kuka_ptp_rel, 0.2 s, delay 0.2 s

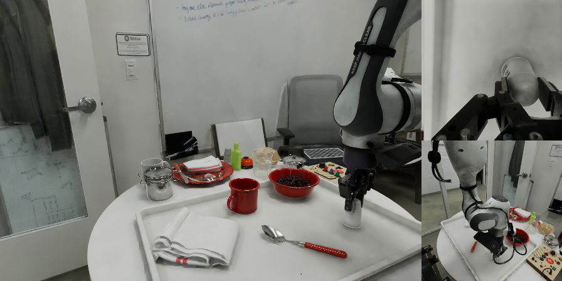R joints -12 39 -2 -133 9 172 -24, 471 -120 61, 0 0 -100, -5 100 0, 35. Camera 132 485 407, 85 -47 -26, -49 -87 -4

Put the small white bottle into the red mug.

PTP_REL {A1 0.98, A2 -2.77, A3 -0.64, A4 -0.88, A5 -0.14, A6 -1.94, A7 0.60}
GRIP(0.4)
